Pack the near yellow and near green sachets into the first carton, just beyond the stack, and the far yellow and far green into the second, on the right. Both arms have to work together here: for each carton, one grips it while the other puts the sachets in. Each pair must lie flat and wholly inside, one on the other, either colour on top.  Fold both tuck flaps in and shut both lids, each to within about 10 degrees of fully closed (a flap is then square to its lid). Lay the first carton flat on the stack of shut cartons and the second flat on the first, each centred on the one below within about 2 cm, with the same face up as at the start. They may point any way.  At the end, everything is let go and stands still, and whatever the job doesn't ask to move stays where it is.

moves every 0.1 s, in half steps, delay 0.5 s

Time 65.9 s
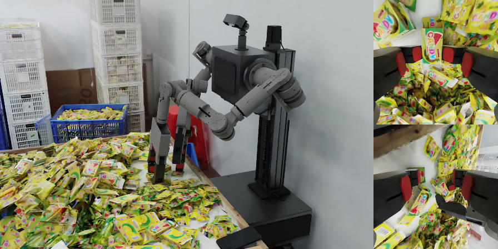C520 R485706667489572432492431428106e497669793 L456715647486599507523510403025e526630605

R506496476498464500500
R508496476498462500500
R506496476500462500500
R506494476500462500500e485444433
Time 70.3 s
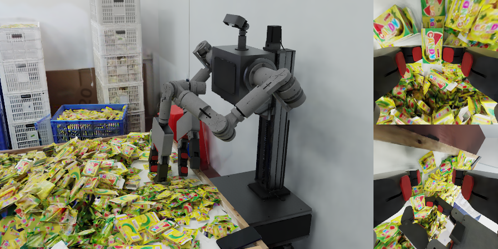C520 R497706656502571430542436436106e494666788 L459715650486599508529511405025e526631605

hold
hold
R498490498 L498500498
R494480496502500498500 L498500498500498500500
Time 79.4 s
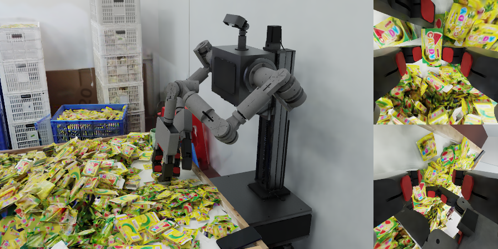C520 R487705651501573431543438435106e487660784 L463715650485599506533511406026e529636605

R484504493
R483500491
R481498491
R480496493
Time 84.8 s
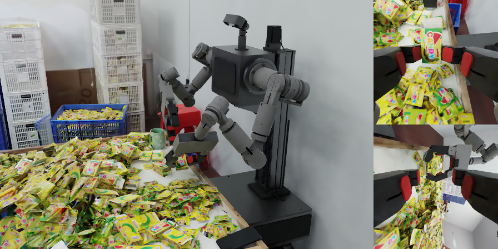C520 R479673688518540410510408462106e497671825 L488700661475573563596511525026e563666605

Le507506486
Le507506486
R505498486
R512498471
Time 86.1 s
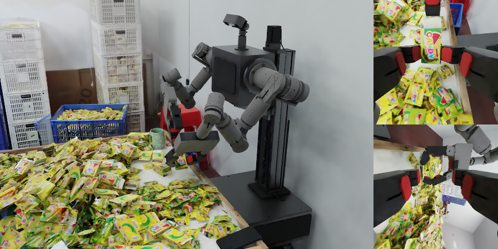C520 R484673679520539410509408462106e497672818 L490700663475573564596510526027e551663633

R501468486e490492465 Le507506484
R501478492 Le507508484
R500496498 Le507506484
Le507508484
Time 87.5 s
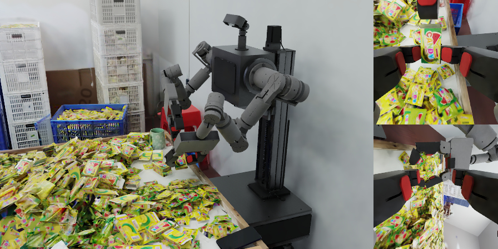C520 R485669668519547414508412454106e490667802 L490700663475573564596510526027e551662634

R503510484
R505510482
R503504490
hold
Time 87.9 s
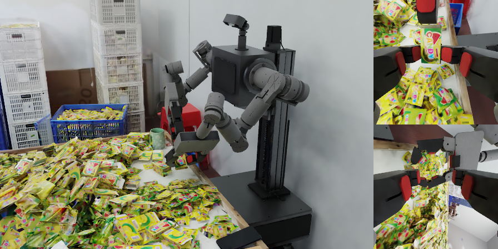C520 R485671665517555418508416446106e485662794 L490700663475573564596510526027e551662634

hold
hold
R500500504
R497498508
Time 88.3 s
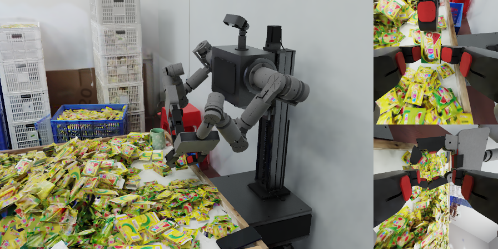C520 R486674662517556419508417445106e486662793 L490700663475573563596510527027e551662634

R497498510
R497498512
R499498508
R500500502
hold
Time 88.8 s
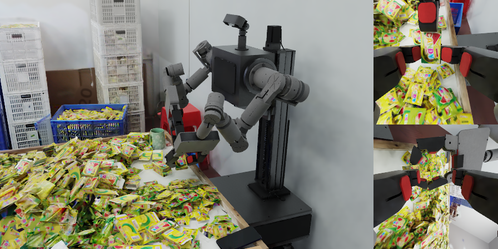C520 R486674662517555419508417445106e486663793 L490700663475573563596510527027e551662634

hold
R502486496508498501500
R504472494514498503500
R498488506512498503482 Le510510477
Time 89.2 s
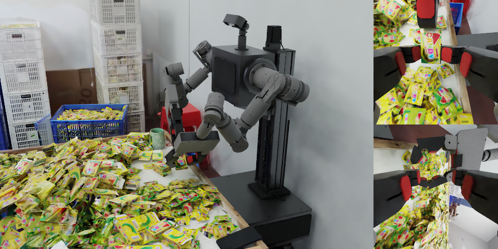C520 R485673664517555418508417445106e486662793 L490700663475573563596510527027e551662634

R487510519510500503482 Le510510475
R486522525508500503486 L496498500494500498500e492496493
R484522527508500503485 L494496500486502497500e480486503
R486522523510500501481e503496492 L492494497484502497500
R489522519510500501482e503494484 L492494497484500497500
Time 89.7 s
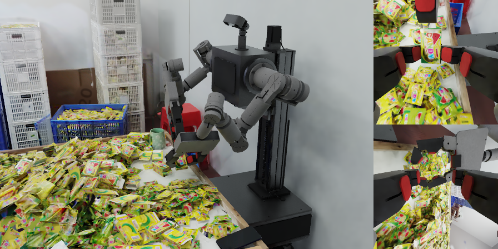C520 R485670663518560422509420441094e482657788 L490700663475573563596510527027e551662634

R495522510518498503496 L492496497484500497500
R498520498524498506484 L492496497484500497500
R501518490526500506493 L492494497484500497500
R503516488528500506491 L494494498484500497500
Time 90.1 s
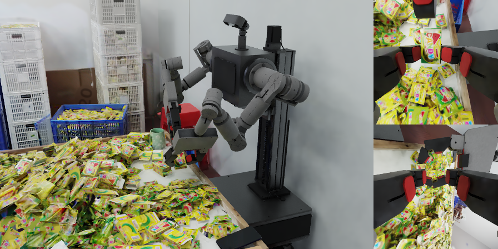C520 R483674668517565426510424435049e479655787 L489699663477577559596510525027e549661634

R503516486530498506492e505428422 L496498498490500497500e494498474
R503516486530498506484e551438397 Le502506464
R501508492516500505500
hold
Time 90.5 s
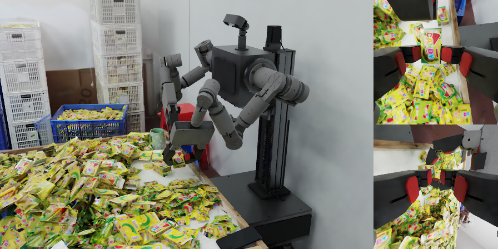C520 R482678670516575436513434426034e478648779 L487698663479584550597511523027e545659633

hold
hold
R500500500500500500507
R500500500500500500507
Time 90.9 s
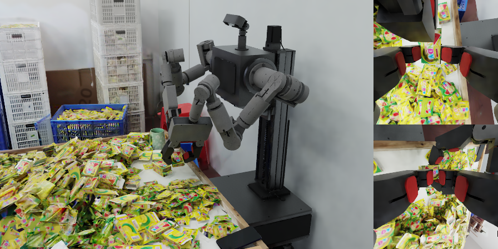C520 R482682667513587452516451414015e481635763 L486698663480587545597510523027e543658629

R500500500500500500507
R500500500500500500506
R500500500500500500505
hold
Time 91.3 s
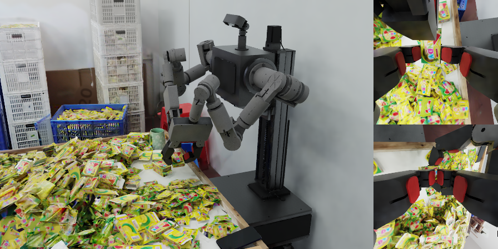C520 R482682667512587453516451414006e483635761 L487698662480587545597510523027e543658629

hold
hold
hold
hold
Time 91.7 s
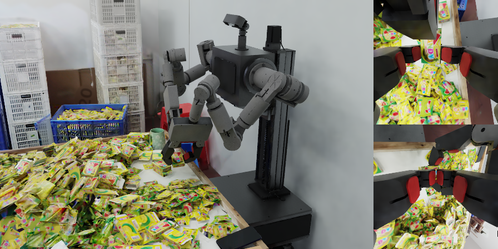C520 R482682667512587453516451414007e483635761 L487698662480587545597510523027e543658629

R500500500500500500507
R500500500500500500507
R500500500500500500507
R500500500500500500506
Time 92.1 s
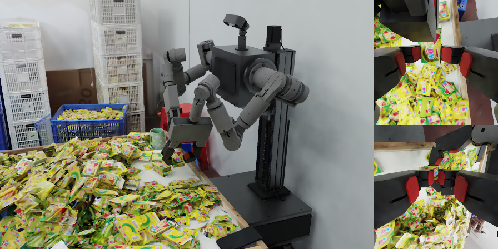C520 R482682667512587453516451414014e483635761 L487698662480587545597510523027e543658629

R500500500500500500507
R500500500500500500507
R500500500500500500507
R500500500500500500505
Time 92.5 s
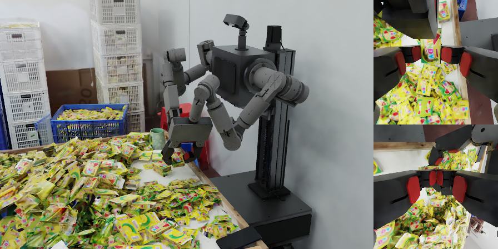C520 R482682667512587453516451414005e483635761 L487698662480587545597510523027e543658629

R500500500500500500505
R500500500500500500506
R500500500500500500505
hold
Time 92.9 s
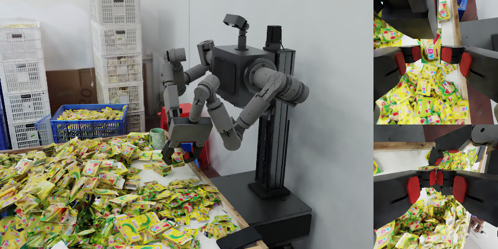C520 R482682667512587453516451414005e483635761 L487698662480587545597510523027e543658629

hold
R500500500500500500507
R500500500500500500507
R500500500500500500507
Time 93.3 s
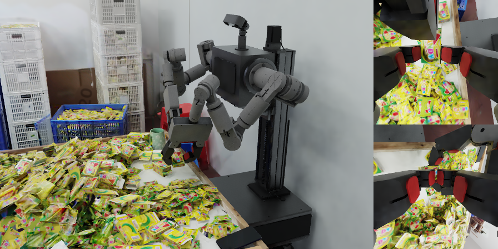C520 R482681667512587453516451414009e483635761 L487698662480587545597510523027e543658629

R500500500500500500507
R500500500500500500507
R500500500500500500507
R500500500500500500506
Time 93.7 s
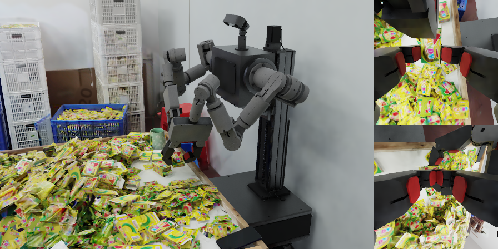C520 R482682667512587453516451414005e483635761 L487698662480587545597510523027e543658629

R500500500500500500505
hold
hold
hold
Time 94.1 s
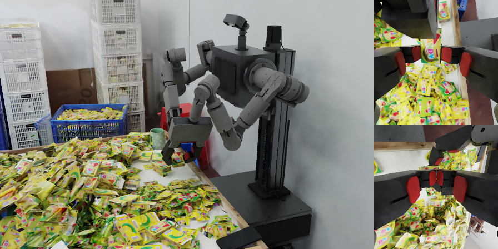C520 R482682667512587453516451414004e483635761 L487698662480587545597510523027e543658629

hold
R500500500500500500507
R500500500500500500507
R500500500500500500507
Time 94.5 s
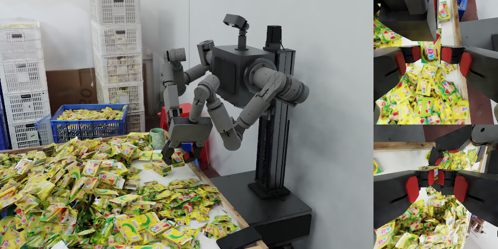C520 R482682667512587453516451414014e483635761 L487698662480587545597510523027e543658629

R500500500500500500507
R500500500500500500506
R500500500500500500505
hold
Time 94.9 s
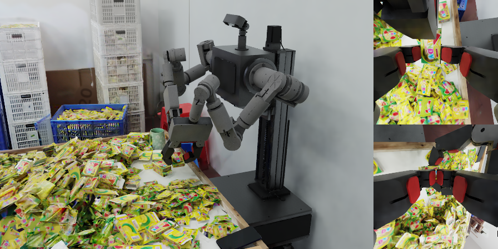C520 R482682667512587453516451414006e483635761 L487698662480587545597510523027e543658629

hold
hold
hold
hold
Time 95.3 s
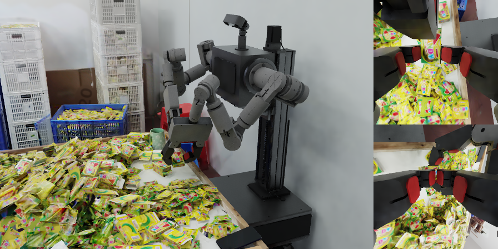C520 R482682667512587453516451414007e483635761 L487698662480587545597510523027e543658629

R500498500505532484507
R500498498510564469507
R498500498513574463507
R498502498511572463506
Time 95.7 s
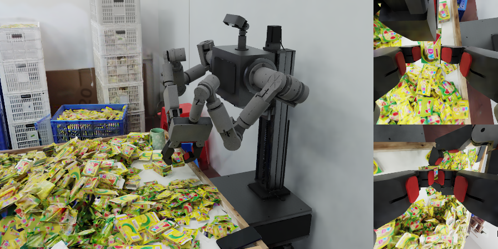C520 R482682667512587453516452414013e483635761 L487698662480587545597510523027e543658629

R498502498510574465506e500498498
R500504500513574463506
R500504500511574463500
R500506498510574465500
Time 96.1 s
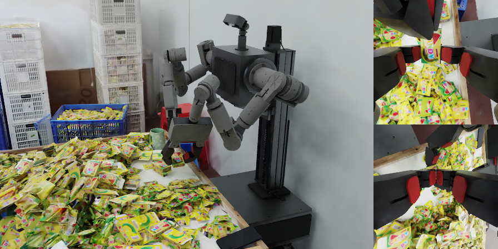C520 R482681666511588454482456412004e485635759 L487698662480587545597510523027e543658629

R498508498510572465500
R498510498511572463500
R500506498506542478500
R500500500500510496506
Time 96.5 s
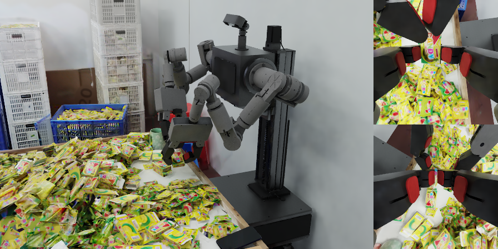C520 R482683667511589456427476435010e487634757 L487698662480587545597510523027e543658629

R500500500500500500507
R500500500500500500507
R500500500500500500507
R500500500500500500507
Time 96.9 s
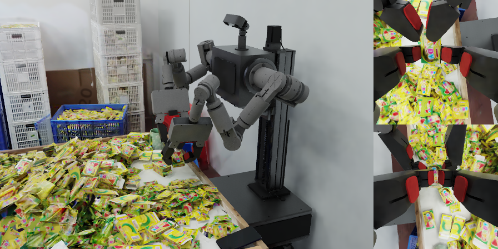C520 R481684667510590457402502480012e487634757 L487698662480587545597510523027e543658629

R500498500500500500507
R500500500500500500507
R500500500500500500505
hold
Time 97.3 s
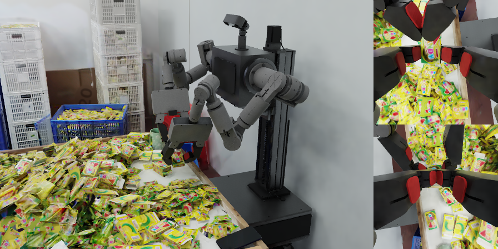C520 R481684667510590457402503482004e487634757 L487698662480587545597510523027e543658629

hold
hold
hold
R500500500500500500506
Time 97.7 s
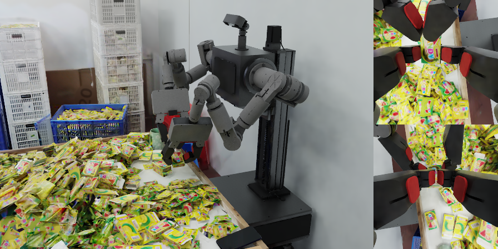C520 R481684667510590457402503482010e487634757 L487698662480587545597510523027e543658629

R500500500500500500507
R500500500500500500507
R500500500500500500507
R500500500500500500507
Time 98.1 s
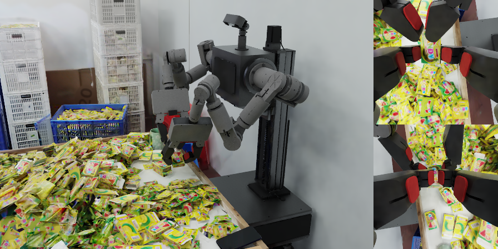C520 R481684667510590457402503482012e487634757 L487698662480587545597510523027e543658629

R500500500500500500507
R500500500500500500507
R500500500500500500507
R500500500500500500507
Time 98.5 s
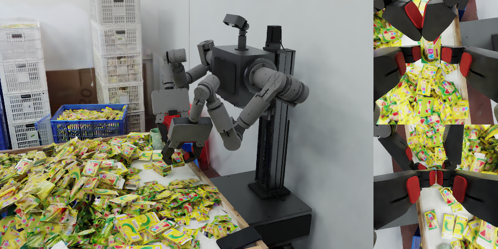C520 R481684667510590457402503482004e487634757 L487698662480587545597510523027e543658629

R500500500500500500505
hold
hold
hold
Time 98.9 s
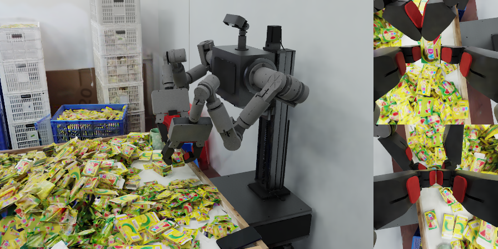C520 R481684667510590457402503482005e487634757 L487698662480587545597510523027e543658629

hold
hold
R500500500500500500507
R500500500500500500507
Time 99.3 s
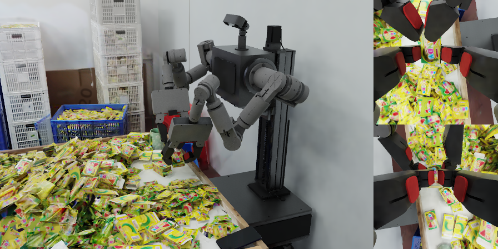C520 R481684667510590457402502482012e487634757 L487698662480587545597510523027e543658629

R500500500500500500507
R500500500500500500506
R500500500500500500505
hold
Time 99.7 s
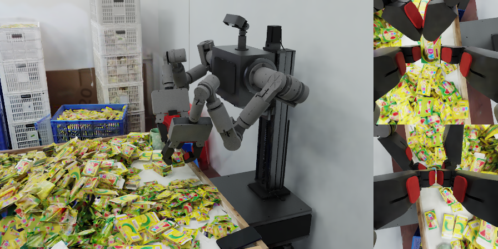C520 R481684667510590457402502482006e487634757 L487698662480587545597510523027e543658629

hold
hold
hold
R500500500500500500507
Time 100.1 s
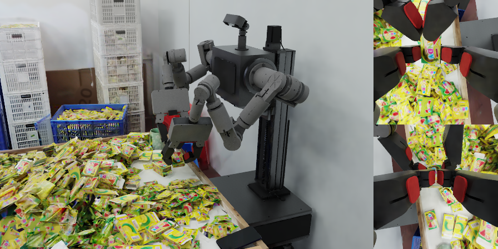C520 R481684667510590457402502482010e487634757 L487698662480587545597510523027e543658629

R500500500500500500507
R500500500500500500507
R500500500500500500507
R500500500500500500507
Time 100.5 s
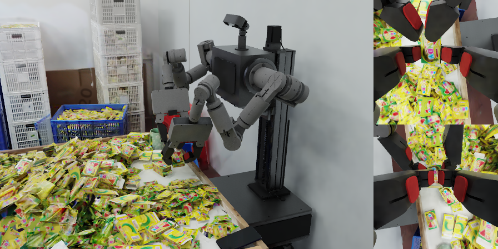C520 R481684667510590457402502482014e487634757 L487698662480587545597510523027e543658629

R500500500500500500506
R500500500500500500506
hold
hold
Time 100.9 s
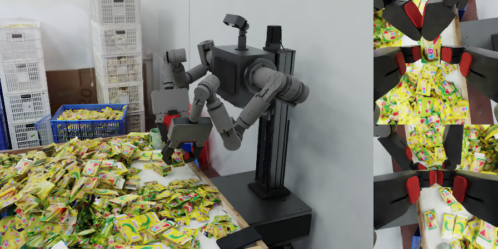C520 R481684667510590457402502482005e487634757 L487698662480587545597510523027e543658629

hold
hold
hold
R502506496498498500507
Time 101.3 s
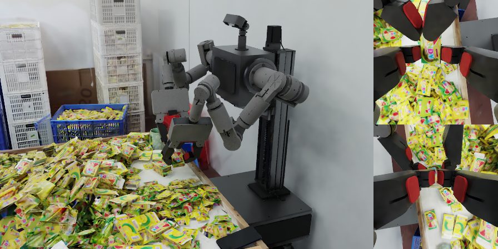C520 R481684667510590457402502482009e487634757 L487698662480587545597510523027e543658629

R508510495496498500507
R506512498498498500507
R502512500500500500507
R500510504500500500507
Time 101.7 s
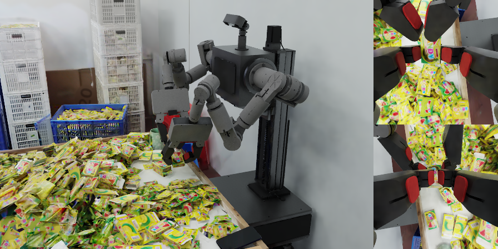C520 R481684667510590457402502482010e487634757 L487698662480587545597510523027e543658629

R499510508500500500506
R497504510500500500505e516510497
R497498512e516506495
R495494514
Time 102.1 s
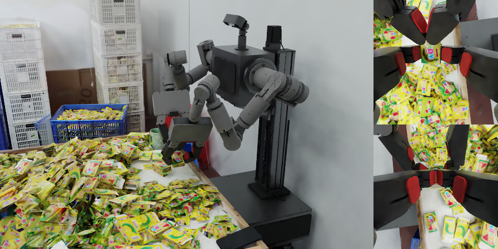C520 R483686666511589456402502480005e488636758 L487698662480587545597510523027e543658629

R497496514
R497496514
R497494514
R499496508500500500506
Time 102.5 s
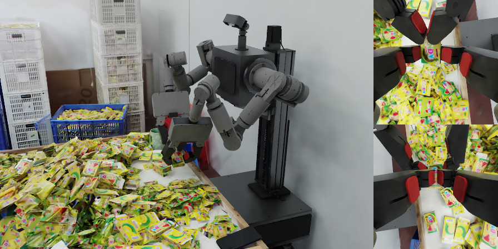C520 R482687667511589455402502481010e489638758 L487698662480587545597510523027e543658629

R500500502500500500507e510502495
R500500502500500500507e510502495
R500500502500500500507
R500500500500500500507
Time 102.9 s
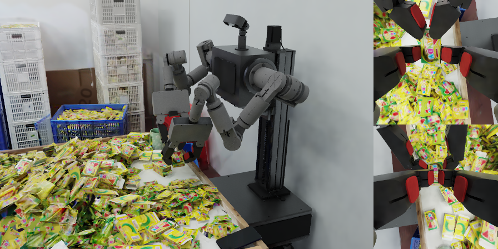C520 R481686670511589455402502481012e490638758 L487698662480587545597510523027e543658629

R500500500500500500507
R500500500500500500507
R500500500500500500505
hold
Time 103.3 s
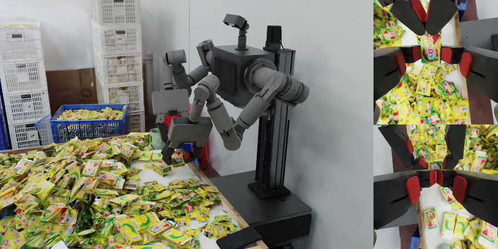C520 R481686670511589455402502481004e491639758 L487698662480587545597510523027e543658629

hold
hold
hold
R500500500500500500507
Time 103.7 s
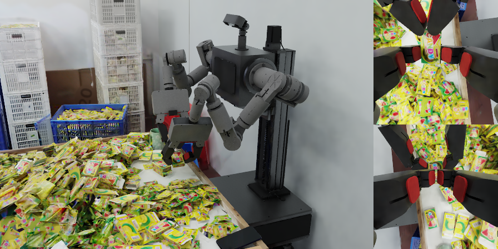C520 R481686671511589455402502481010e491639758 L487698662480587545597510523027e543658629

R500500500500500500507
R500500500500500500507
R500500500500500500506
R500500500500500500506
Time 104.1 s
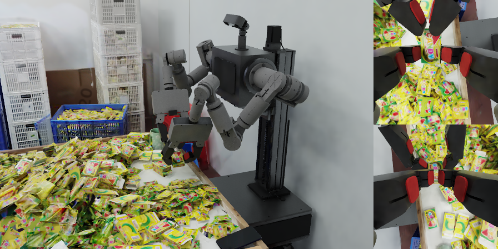C520 R481686671511589455402502481011e491639758 L487698662480587545597510523027e543658629

R500500500500500500506
R500500500500500500507
R500500500500500500505
hold
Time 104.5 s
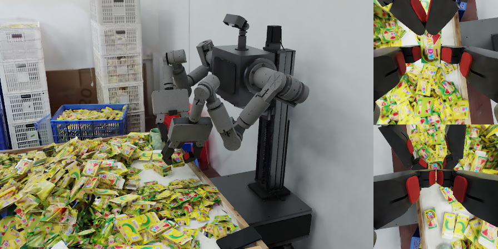C520 R481685671511589455402502481004e491639758 L487698662480587545597510523027e543658629

hold
hold
hold
hold
